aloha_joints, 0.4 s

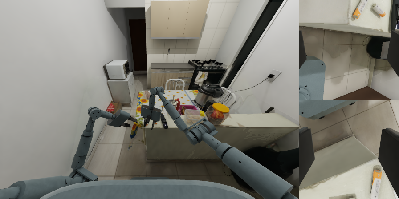R joints 165 -107 -114 -43 32 119 -119, 480 5 98, -23 11 -97, 40 91 1, 57. L joints -111 -96 110 -119 -30 102 -49, 498 141 115, 26 -62 -74, 11 -74 66, 75. Base. Camera 69 -5 694, 79 0 -61, 0 -100 -1
[-1.939, -1.679, 1.928, -2.078, -0.515, 1.780, -0.848, 0.86, 2.878, -1.864, -1.991, -0.754, 0.554, 2.074, -2.085, 0.65, 0.000, 0.000, 0.000]

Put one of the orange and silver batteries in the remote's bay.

[-1.939, -1.679, 1.928, -2.078, -0.515, 1.780, -0.847, 0.85, 2.878, -1.864, -1.990, -0.754, 0.554, 2.074, -2.085, 0.63, 0.019, 0.005, 0.000]
